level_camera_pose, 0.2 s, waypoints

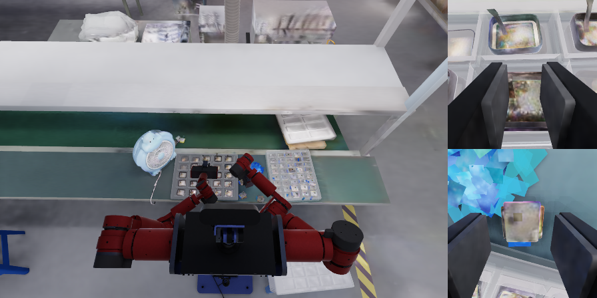R 117 1285 503, 0 100 0, 34 0 -94, 41. L -107 1289 592, 2 71 70, 100 1 -3, 22. Camera 1324, 0 88 48, 100 0 0
R529821376500600500534500406041 L473822398502571570600501497022

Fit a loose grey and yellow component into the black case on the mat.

R530825375500600499534500406040 L473822398502571570600500497028
